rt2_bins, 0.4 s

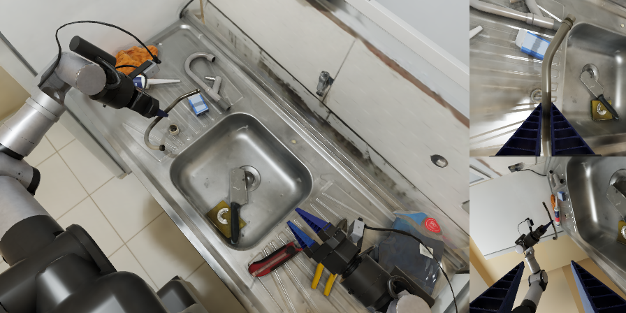R 393 35 173, 2 99 -11, -28 -10 -95, 67. L 344 503 108, 48 -24 -84, 11 -94 32, 13. Camera 197 30 925, 24 27 -93, 75 -67 0

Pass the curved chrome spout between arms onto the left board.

0 128 124 129 125 135 124 87 121 170 114 166 135 123 236
